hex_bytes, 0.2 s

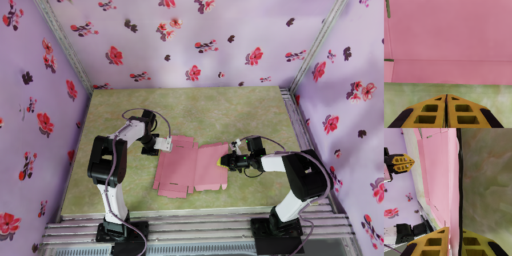R 129 930 420, -88 46 10, 46 89 -6, 2. L -158 948 484, 23 97 -1, -11 2 -99, 0. Camera 986, 1 84 55, 100 -1 0

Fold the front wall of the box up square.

800800800800800800FFF79B8698257F17A9804FFF
